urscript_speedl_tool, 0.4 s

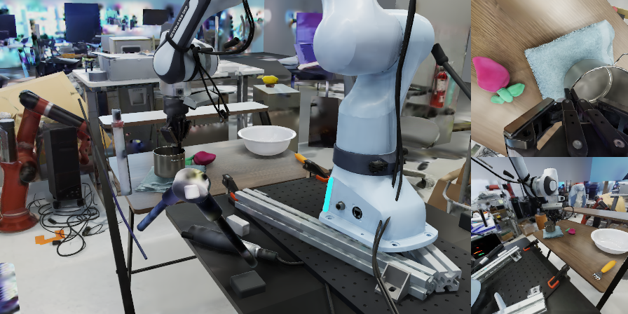R -176 401 1193, -2 100 -3, -40 -3 -92, 3. Camera 493, 0 33 94, 100 0 0

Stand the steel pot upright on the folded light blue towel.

speedl(in_tool([0.001, -0.001, 0.004, -0.01, -0.02, 0.00]), a=5)
rq_move(255)
